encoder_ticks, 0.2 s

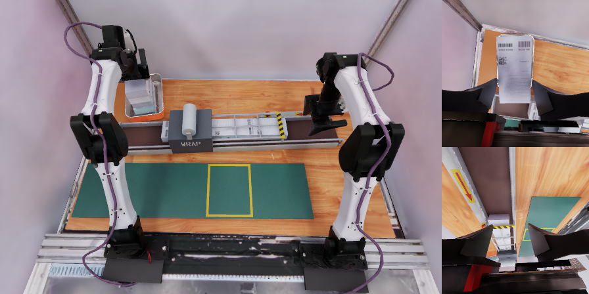R joints 5 124 124 -90 6 90, 411 -255 148, -1 -10 -99, -100 -8 2, 85. L joints 8 131 132 -48 -2 -3, 571 388 186, 67 14 -73, 20 -98 0, 85. Camera -111 20 855, 50 4 -86, 5 -100 -2
2099,3463,3458,1026,2114,3070,85,2133,3535,3555,1497,2020,2015,85

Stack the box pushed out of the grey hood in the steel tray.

2099,3463,3458,1026,2114,3070,86,2133,3533,3564,1483,2027,2024,86
